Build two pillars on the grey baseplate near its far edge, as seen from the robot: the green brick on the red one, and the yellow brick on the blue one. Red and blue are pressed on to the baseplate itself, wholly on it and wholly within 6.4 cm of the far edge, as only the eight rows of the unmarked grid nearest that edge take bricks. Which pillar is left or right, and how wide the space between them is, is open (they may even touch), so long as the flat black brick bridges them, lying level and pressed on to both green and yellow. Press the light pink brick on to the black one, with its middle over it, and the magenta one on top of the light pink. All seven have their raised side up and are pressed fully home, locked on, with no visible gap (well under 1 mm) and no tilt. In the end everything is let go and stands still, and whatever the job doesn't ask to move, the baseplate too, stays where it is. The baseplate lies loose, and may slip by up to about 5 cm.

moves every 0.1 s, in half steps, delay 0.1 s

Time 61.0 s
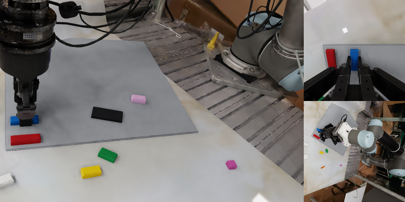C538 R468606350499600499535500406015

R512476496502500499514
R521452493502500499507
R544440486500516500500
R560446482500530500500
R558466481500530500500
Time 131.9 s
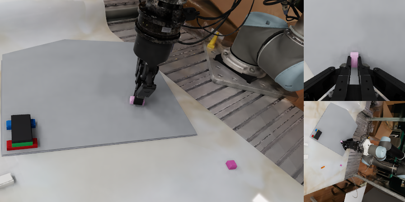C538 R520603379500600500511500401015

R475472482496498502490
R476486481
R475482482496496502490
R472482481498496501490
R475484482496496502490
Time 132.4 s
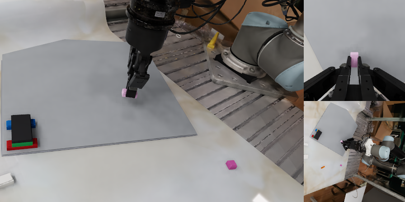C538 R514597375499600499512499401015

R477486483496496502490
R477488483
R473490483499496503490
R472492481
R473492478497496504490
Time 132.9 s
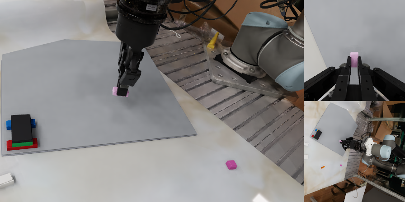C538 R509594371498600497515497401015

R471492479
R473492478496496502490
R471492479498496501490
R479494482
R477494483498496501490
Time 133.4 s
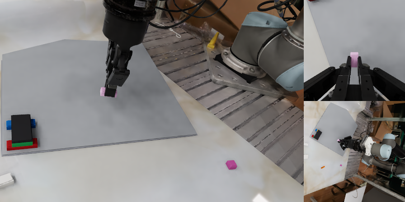C538 R503593367497600495518496402015

R477496483
R471496479496496502490
R471496479497496504490
R471496479497496504490
R471496479
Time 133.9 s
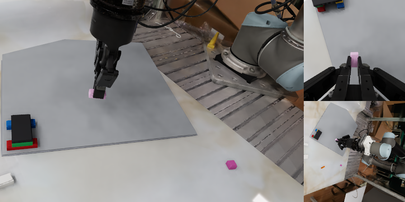C538 R498592362496600494521495402015

R471496479496496502490
R476496481
R477498483
R473498483499498503490
R472500481
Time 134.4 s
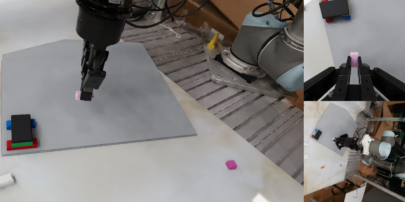C538 R492592358495600492523493403015

R471498479497496504490
R471498479
R470498477496496502490
R470500477498496501490
R477500483
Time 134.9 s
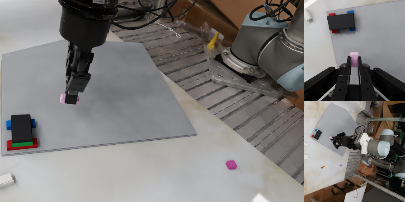C538 R486592354494599490526492404015

R477502483498496501490
R477504483496496502490
R471504479496496502490
R470502482497498504490
R472502481499498503490
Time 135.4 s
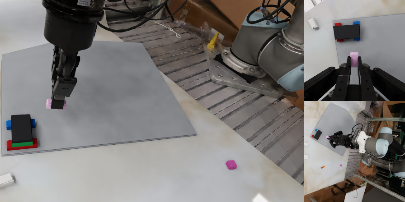C538 R481592350493599488529491405015

R477504483498496501490
R478502484
R482502487498496501490
R482502487
R488502490
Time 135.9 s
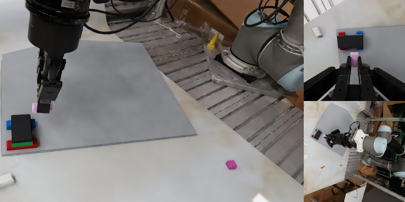C538 R477593347493599487531490405015

R489504492498500501490
R489504492496498502490
R488506490
R492508493
R493508495
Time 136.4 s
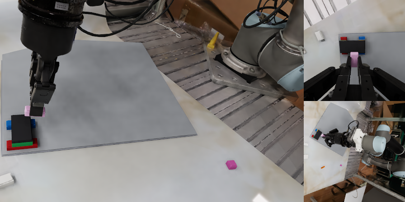C538 R474594345492599486532489406015

R490506494499498503490
R490504494
R492504493
R495506494
R493504495498498501490
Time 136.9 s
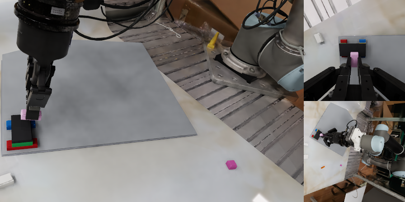C538 R473596344491599485533489406015

R494502497
R494502497
R495504496
R494504497
R493502495
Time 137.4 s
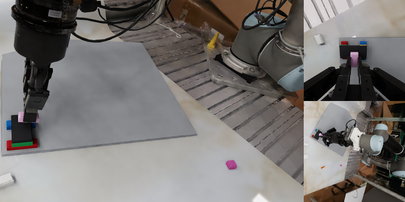C538 R472597343491598484534488407015

R493500495498498501490
R493502495
R494502497
R494504497
R494502497
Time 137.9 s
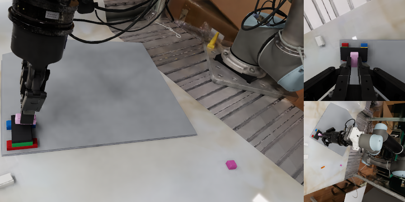C538 R471597343491598484535488407015

R494500497
R496500497
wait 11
R500504500
R500506500
R500510500
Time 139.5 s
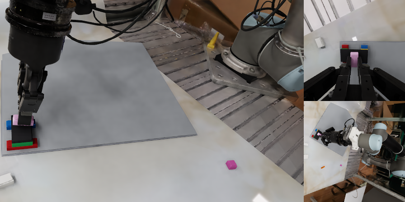C538 R470597342491598484535488407015

R503512501
R503512501
R502506499
R502504499
R501502497
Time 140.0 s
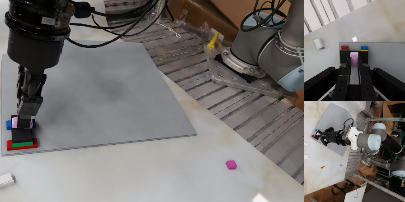C538 R470599342491598483535488407015

R501502497503498501490
R503502496
R503502496
R503502496503500501490
R501502497
hold
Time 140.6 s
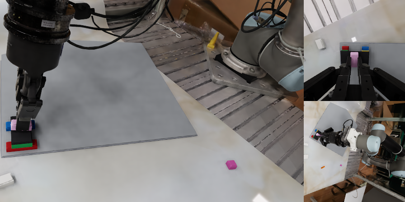C538 R470599340490598485536489407015

R500504500
R500504500
R497504499502500499490
R500504500505500497490
R502504499507500496490
R503504501512500496490
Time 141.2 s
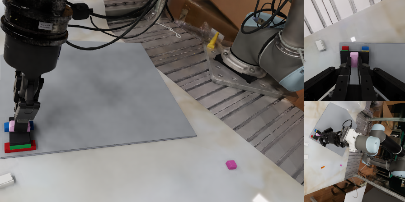C538 R470599340490599487536491407015

R503506501514500497490
R504508503517500493490
R504508503517500489490
R505510504513500486490
R505508504507500487490
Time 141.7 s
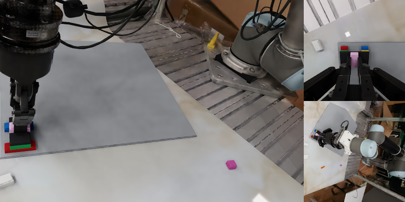C538 R470600340495600497536499407015

R505508504503500492490
R505508504
R505506504
R505506504
R505506504
R505506504
R505506504
R505506504
R505508504
R505510504
R505510506
R505510506
R505510506
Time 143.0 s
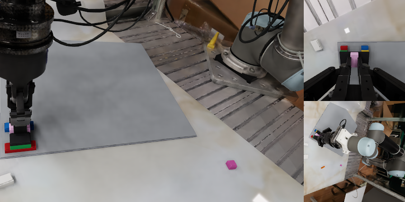C538 R470600340499600499536500407015

R505510506
R505506504502500499514
R505500504502500499514
R521482505501500497514
R537462506501500497507
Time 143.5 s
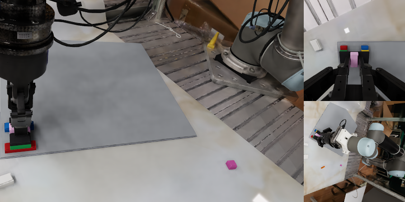C538 R470600340499600500536500407025

R540462504
R538478503
R534490505
R533488503
R531488504
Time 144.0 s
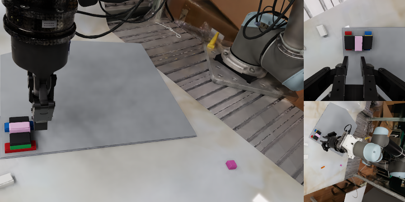C538 R478594340500600500536500407028

R531490504
R531490504
R531492504
R531492504501502502500
R534494505
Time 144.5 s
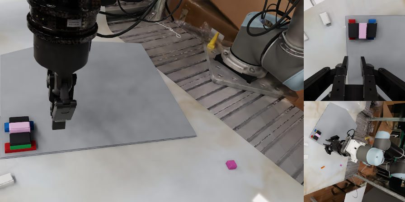C538 R485592341500600500536500407028

R534492505
R534494505
R531494504
R533494503
R529494503
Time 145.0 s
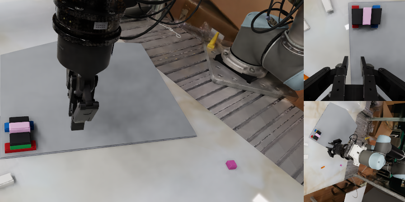C538 R493591341500600500535500406028

R530496505
R530496505500502500500
R534496505
R533496503
R533496503
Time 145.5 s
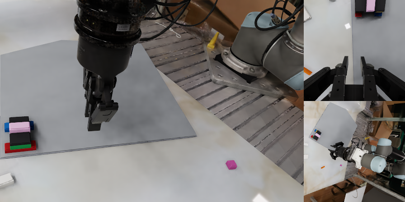C538 R500591341500600500534500406028

R533496503
R534496505
R531498504
R529498503
R530498502
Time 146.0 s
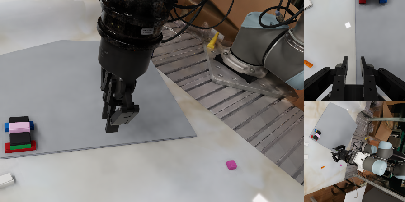C538 R507590342500600500534500406028

R533498503500502500500
R534498505
R534498505
R534498505
R535498502
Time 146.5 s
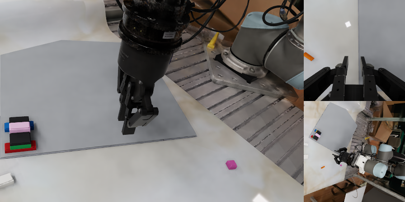C538 R514590342500600500533500406028

R530498502
R530498502
R530498505
R534500505500502500500
R534500505
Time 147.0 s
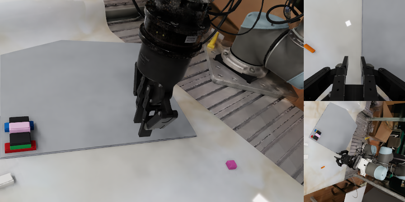C538 R521590342500600500533500406028

R533500503
R533498503
R533500503
R530500505
R530500505
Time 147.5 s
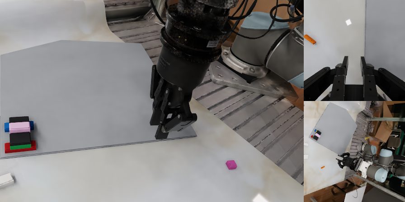C538 R529590343500600500532500405028

R531500504
R533500503500502500500
R533502503
R534500505
R534502505
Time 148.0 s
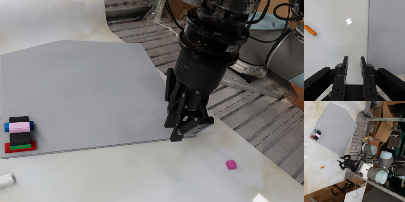C538 R536590343500600500532500405028

R534500505
R529502503
R530500502
R531502504
R534502505
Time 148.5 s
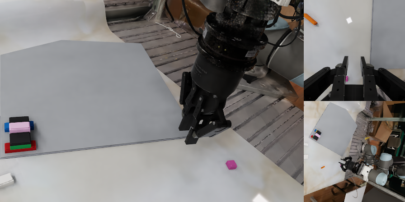C538 R543590343500600500532500405028

R532502506500502500500
R533502503
R533502503
R533502503
R530502505
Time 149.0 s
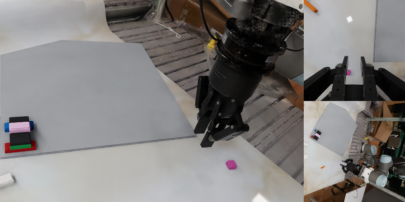C538 R550591344500600500531500405028

R530502505
R530504505
R531504504
R531504504500502500500
R531504504
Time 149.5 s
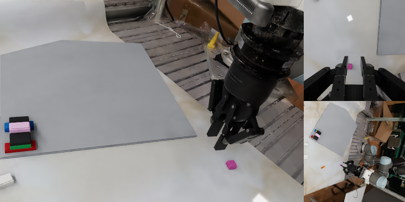C538 R557591344500600500531500405028

R529504503
R527504504
R522504504
R521504505
R517504502
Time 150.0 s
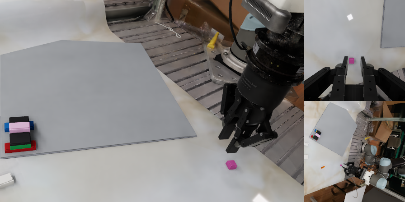C538 R563592344500600499530500405028

R517504502
R515504503
R514506504
R511506503
R511504503500502500500
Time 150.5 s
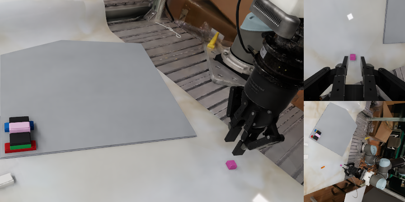C538 R566593345500600499530499405028

R511504503
R508502503
R508504503
R508502503
R508504503
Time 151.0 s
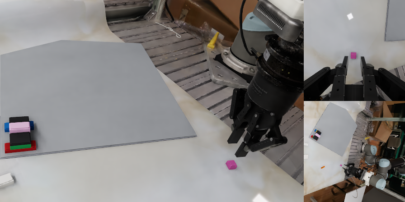C538 R568594345500600499529499404028

R506502503
R506502503
R506502503
R506502503
R505502502
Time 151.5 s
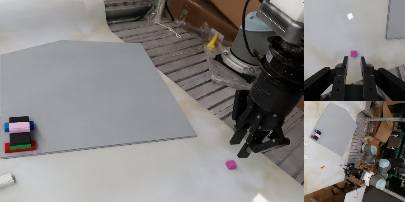C538 R569594345500600499529499404028

R505502502
R506504503
R506504503
R506502503
R505502502
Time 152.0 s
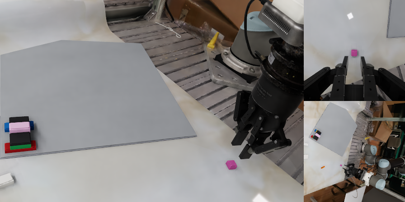C538 R571595345500600499529499404028

R504502503
hold
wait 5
R507480510
R516458517
R523438522
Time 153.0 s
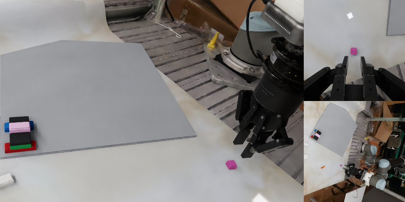C538 R572593346500600500529500404028

R525434521
R516456514
R505480506
hold
hold
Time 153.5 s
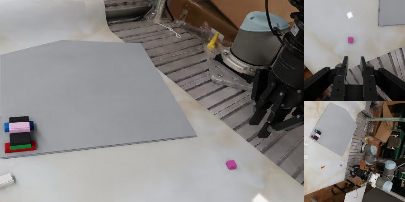C538 R576584350500600500529500404028

R495510496
R491522491
R490530489
R493522495
R493522495
R492526493
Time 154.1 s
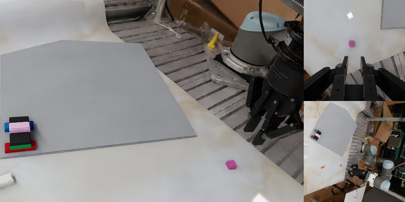C538 R574588348500600499529499404028

R490532489
R489530492
R490528494
R493526495
R495524496
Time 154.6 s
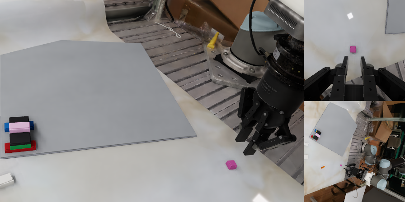C538 R572594346500600499529499404028

R495524496
R496522497
R496520497
R496518497
R496514497
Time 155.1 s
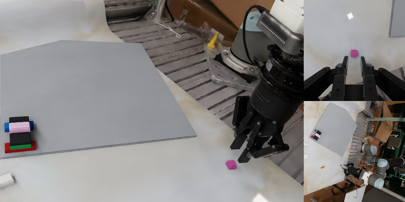C538 R571598345500600499529499404028

R497512499
R498512501
R501514502
R500514500
R500512500
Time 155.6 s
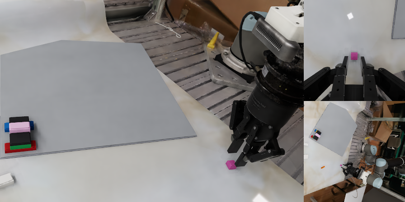C538 R571601345500600499529499404028

R500510500
R501508502
R501508502
R500508500
R500508500
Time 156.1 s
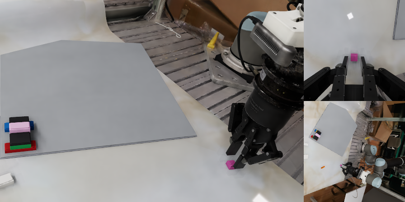C538 R571603345500600499529499404028

R500508500
R501508502
R500508500
R500508500
R500508500
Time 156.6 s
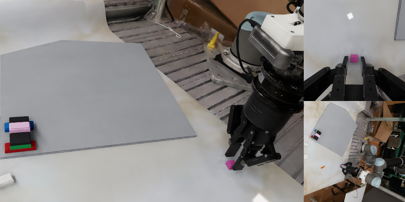C538 R571604345500600499529499404028

R501508502
R501508502
R500506500
R500506500
R500504500502502499494
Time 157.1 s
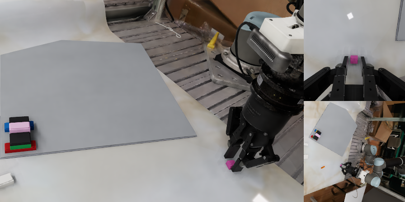C538 R571605345500600499529499404028

R500504500502502499494
R500502500502502499494
hold
hold
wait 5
R500500500500500500478
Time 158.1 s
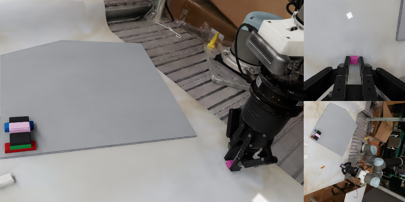C538 R571606345500600500528500404022

R500500500500500500478
R500500500500500500478
R500500500500500500486
R500500500500500500486
R500500500500500500486
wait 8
R487478500
R472454499
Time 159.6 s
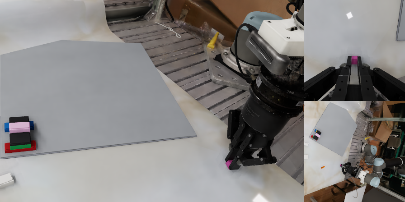C538 R571605345500600500528500404014

R465454498
R468472499498498501490
R470486500
R470486498496500502490
R470484498
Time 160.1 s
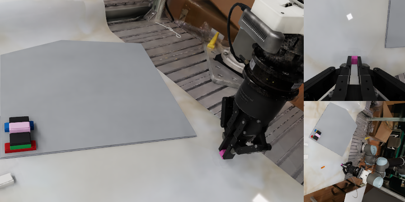C538 R564598345500600500529500404014

R470486498
R470484498498498501490
R481490499
R479492500
R477492499
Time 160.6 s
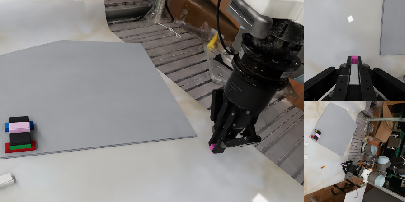C538 R558595344499600498529499404014

R468492499498500501490
R468494499
R467492497
R467492497498500501490
R470492498
